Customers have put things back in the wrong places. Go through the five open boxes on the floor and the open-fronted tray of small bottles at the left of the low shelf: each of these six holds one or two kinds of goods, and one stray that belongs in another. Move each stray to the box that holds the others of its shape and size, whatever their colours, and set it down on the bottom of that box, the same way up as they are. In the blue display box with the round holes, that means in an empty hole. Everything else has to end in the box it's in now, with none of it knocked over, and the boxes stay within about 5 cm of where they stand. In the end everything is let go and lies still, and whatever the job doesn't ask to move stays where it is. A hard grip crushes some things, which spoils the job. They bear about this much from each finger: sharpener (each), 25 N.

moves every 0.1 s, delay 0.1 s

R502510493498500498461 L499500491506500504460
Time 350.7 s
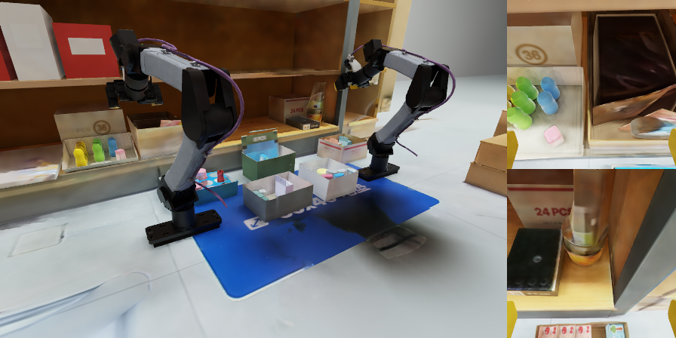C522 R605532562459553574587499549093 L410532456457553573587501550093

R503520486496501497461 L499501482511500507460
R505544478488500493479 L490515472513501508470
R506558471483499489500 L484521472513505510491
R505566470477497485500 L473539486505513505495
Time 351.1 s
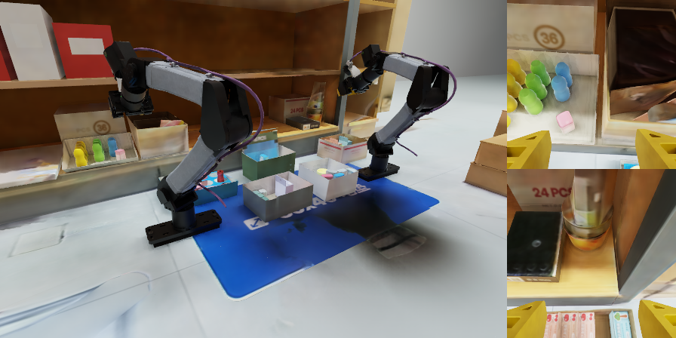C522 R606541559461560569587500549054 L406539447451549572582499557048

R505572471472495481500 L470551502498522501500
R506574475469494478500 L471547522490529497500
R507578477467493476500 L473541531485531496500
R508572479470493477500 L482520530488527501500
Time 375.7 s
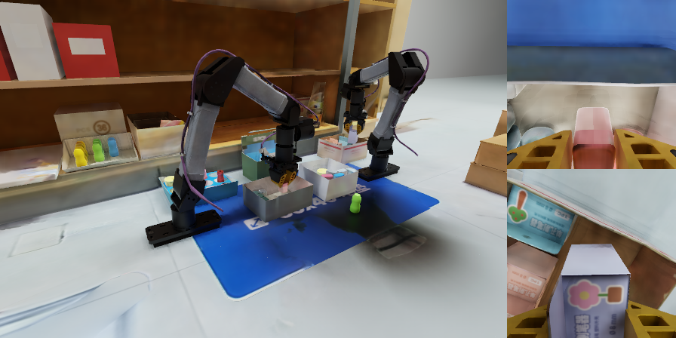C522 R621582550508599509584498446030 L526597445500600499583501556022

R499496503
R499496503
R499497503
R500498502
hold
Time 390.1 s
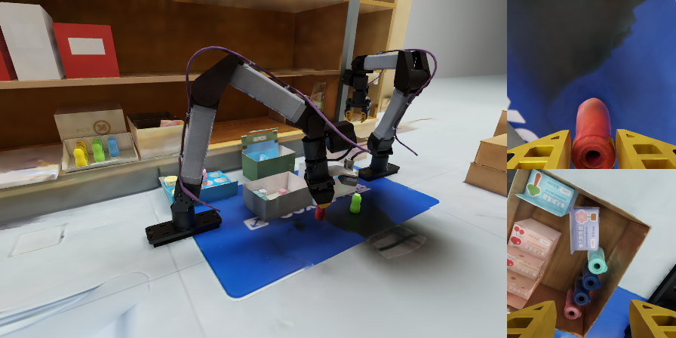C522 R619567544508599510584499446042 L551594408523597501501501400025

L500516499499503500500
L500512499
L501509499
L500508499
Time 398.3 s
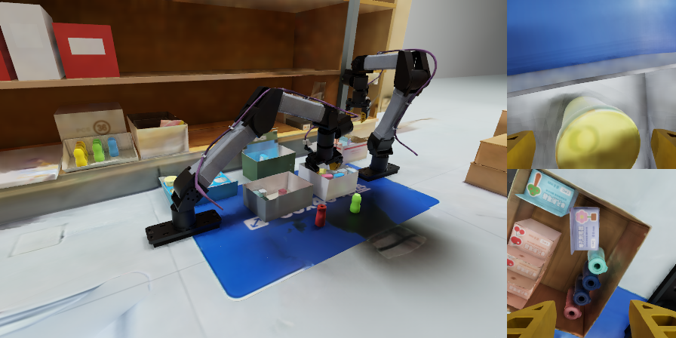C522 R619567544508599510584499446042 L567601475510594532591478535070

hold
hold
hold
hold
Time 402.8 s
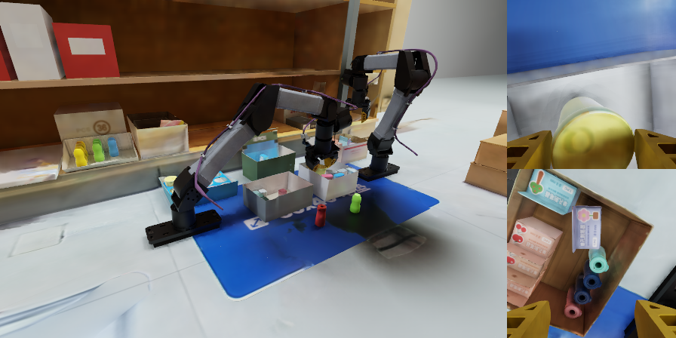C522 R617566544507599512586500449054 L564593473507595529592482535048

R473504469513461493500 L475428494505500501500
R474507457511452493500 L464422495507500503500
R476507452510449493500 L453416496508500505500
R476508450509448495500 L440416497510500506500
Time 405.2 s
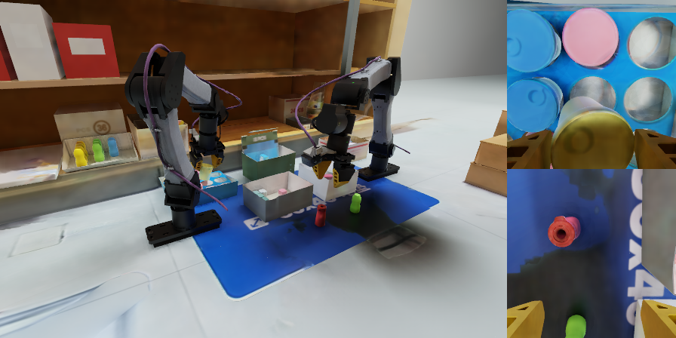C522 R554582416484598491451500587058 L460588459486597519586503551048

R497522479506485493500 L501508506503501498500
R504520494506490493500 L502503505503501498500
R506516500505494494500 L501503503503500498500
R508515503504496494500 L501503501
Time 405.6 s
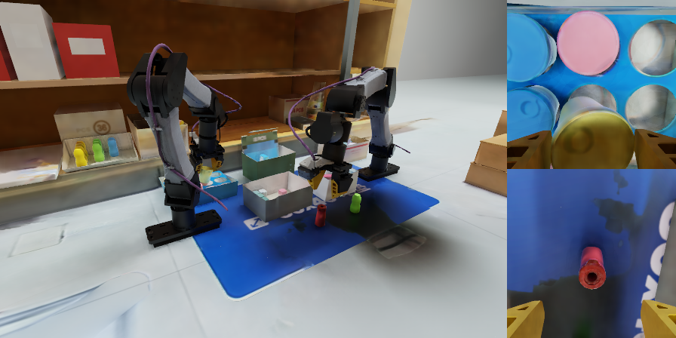C522 R550585408486599490441499580058 L460591460486597519586502551048

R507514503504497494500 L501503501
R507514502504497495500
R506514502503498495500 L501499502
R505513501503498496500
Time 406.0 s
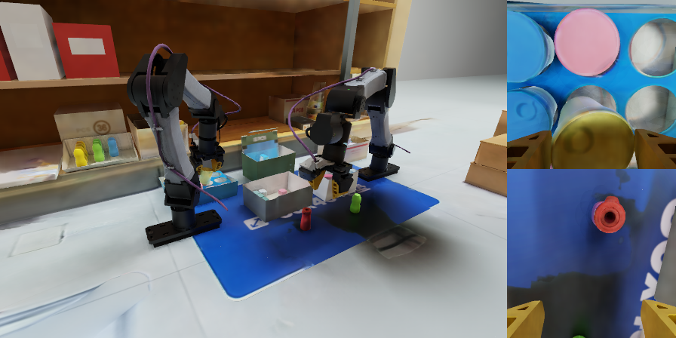C522 R551585408488599492439499579058 L460592460487597520586501551048

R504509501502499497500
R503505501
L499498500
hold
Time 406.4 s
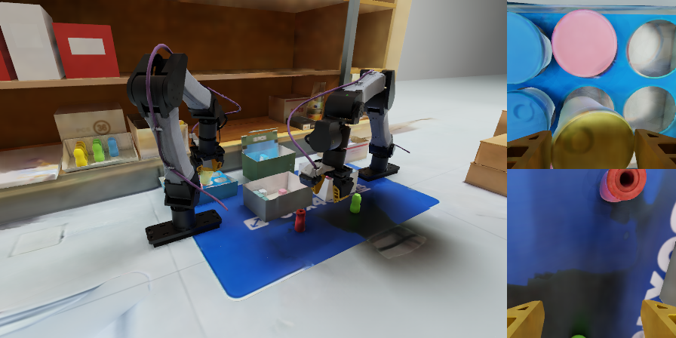C522 R552588409491599494438499579058 L460592460487597521586500551048

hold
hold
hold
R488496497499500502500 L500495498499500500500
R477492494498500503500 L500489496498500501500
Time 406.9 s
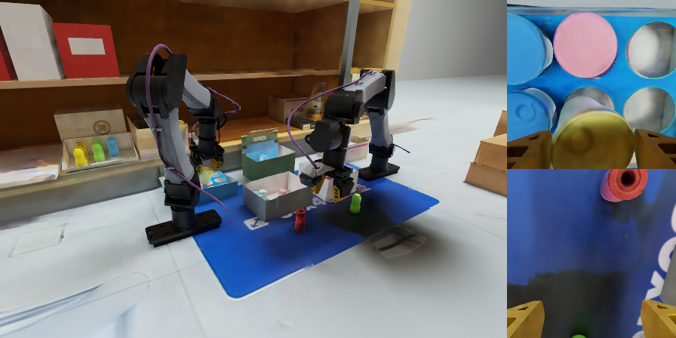C522 R552588408491599494438499578058 L460591460488597521586500551048

R461491488495500507500 L500484496
R451495486493500509500 L500479498
R457505493495501507500 L500477499
R466513496498501504500 L500477498
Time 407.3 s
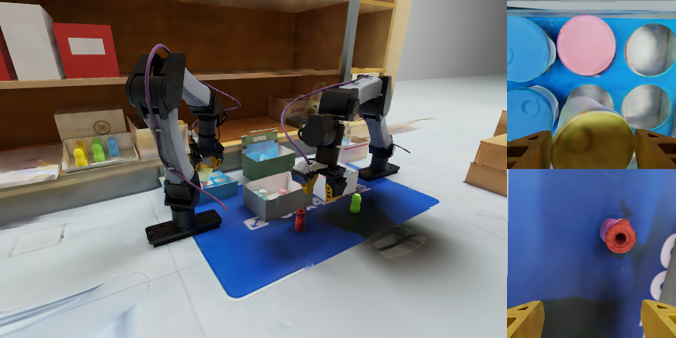C522 R543586403485598487437500577058 L460588460488597521586500551048

R480512499 L503476500501499499500
R486506498 L506474503503498498500
R491501501 L515479507507494494500
R492498501 L524485510509490491500
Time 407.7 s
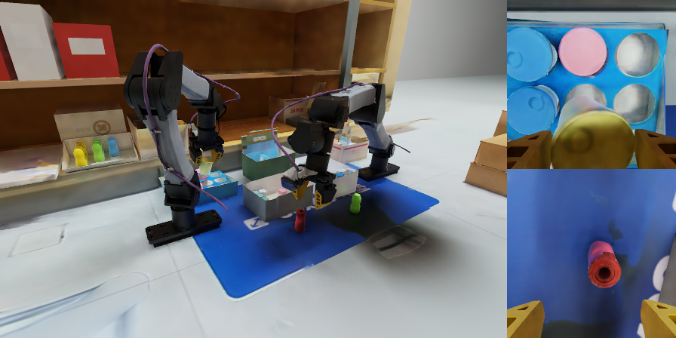C522 R538589402484598487437500577058 L461583462488596524586497551048

R492498501 L529499513508485487500
R492498502 L530509518507480485500
R493499502 L524515519506480487500
R494500502 L519521516503482490500
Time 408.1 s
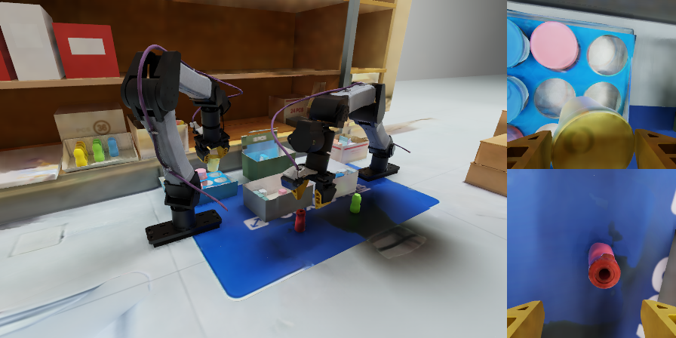C522 R538589402484598487437500577058 L467582464495595530578485560048

R495500501 L515522511501486493500
R497500500 L512521509502488495500
R498500499 L510515507501492496500
R498500498 L507509505501495497500
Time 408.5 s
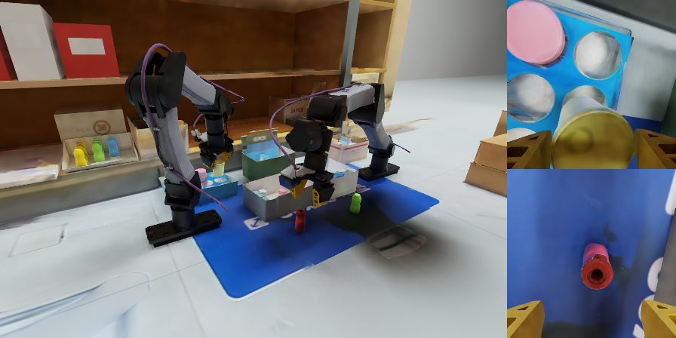C522 R537589402484598487437500578058 L470588466497595531569480569048

R498500498 L506505505501497498500
L505505503
L504505502
L504504502
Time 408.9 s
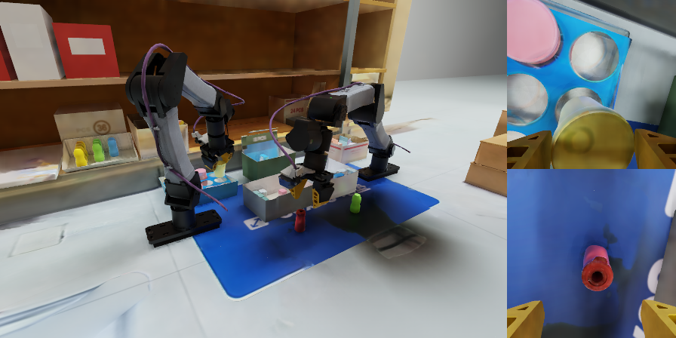C522 R537589402483598486437500578058 L471588467497594533567477571048

L504504501
L503503500
L502501500
hold
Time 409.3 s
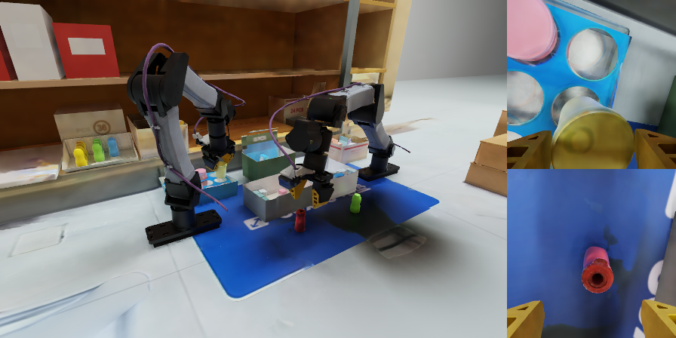C522 R537589402483598486437500578058 L472589467498595532566477571048

hold
hold
R496509500499500501500 L501508502
R493518499 L501516503
R493525499 L501520502
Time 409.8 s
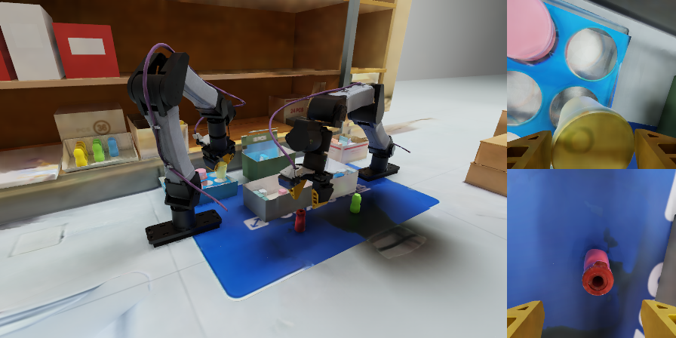C522 R536589401482597485437500578058 L472590468498595532566477572048

R495526501 L500519501
R497525500 L501514503
R499524501 L501513503
R500520502502501498495 L500511501
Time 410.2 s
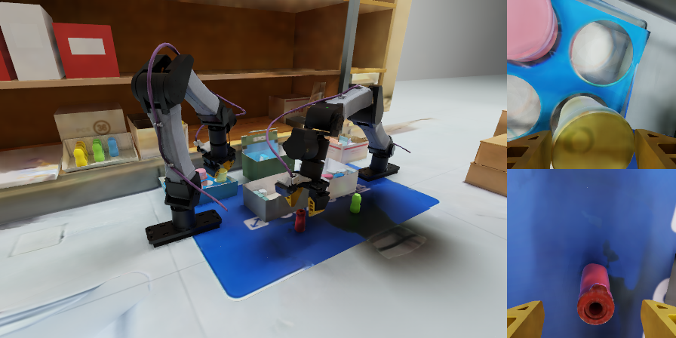C522 R534595400481597484437500578058 L472597467497595531566479572048

R502517504502501497495 L500509499
R503513505502501497495 L500505500
R503509505502501498495 L500502501
R503507505501501498495
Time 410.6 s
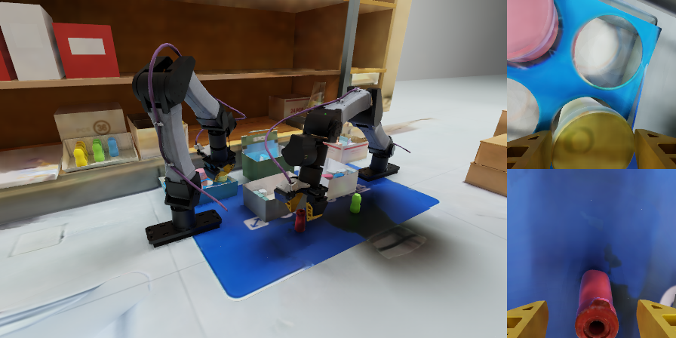C522 R534598400481597485437500578051 L472599467498595532566478572048

R503507505501501498495
R503507505502501498495
R504507505502501498495
R503506505502501498495
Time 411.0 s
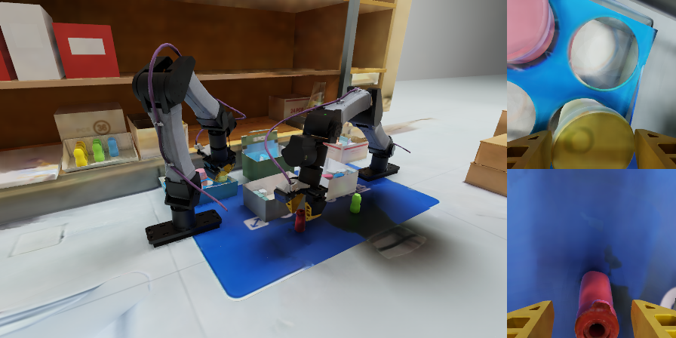C522 R534598400481597485437500578044 L472599468498595532566477571048

R503505505501501498495
R501501503
hold
R500496499
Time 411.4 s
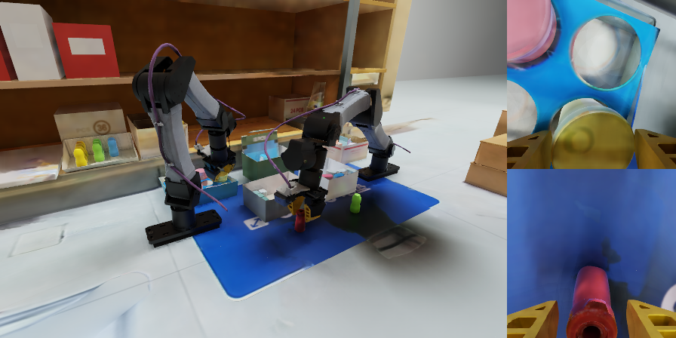C522 R534600402483598487438500578039 L472599467498595532566477572048

R500496498
R500496498
R500496498
R500496498
R500496498
R500496498
R500496498
R500497499
R500497499
R500497499
R500497499
R500497499
R500497499
R500497499
R500497499500499501495
R500497499500499501495
R499497499500499501495
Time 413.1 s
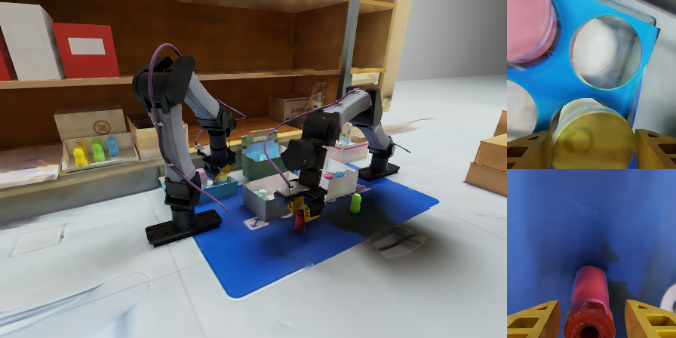C522 R534600402483598487438500578036 L472599467498595532566477572048

R499497500500500501495
R499497500500500501495 L500500500500500500518
R500497499500500500495 L500500500499500500518
R499497500500500500495 L500500500500500501511
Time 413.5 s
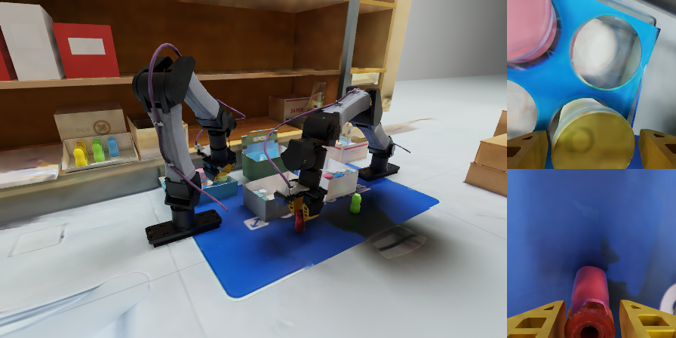C522 R534600402483598487438500578029 L472599468498595532566477571059

R499497500499500500495 L498501498
R501499501500500500495 L498501498
R502501501501499499495 L498501498
R502501501501499499495 L498501498
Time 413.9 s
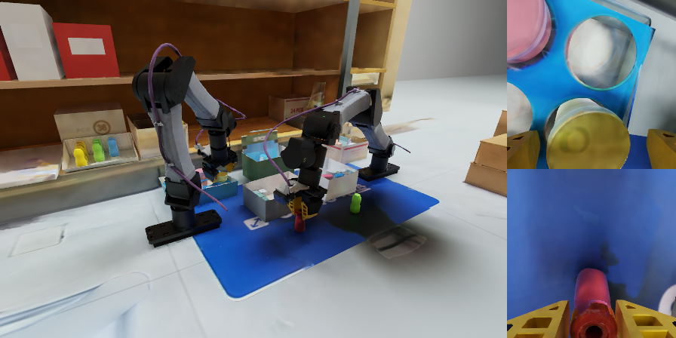C522 R534599401482597486438500578025 L473599468499595533566476571065

R501501502500500499495 L498501498
R504492503501500499508 L498501498
R507484505 L498501498
R508474509502501499500 L498501498
